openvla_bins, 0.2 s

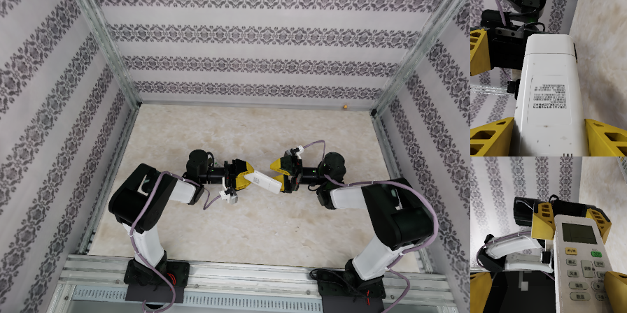R 120 58 785, -100 -4 5, 2 54 84, 90. L 49 64 823, 100 1 9, -8 67 74, 53. Camera 872, -1 -53 -85

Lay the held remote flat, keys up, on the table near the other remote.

128 128 128 128 128 128 251 128 127 126 133 131 128 105
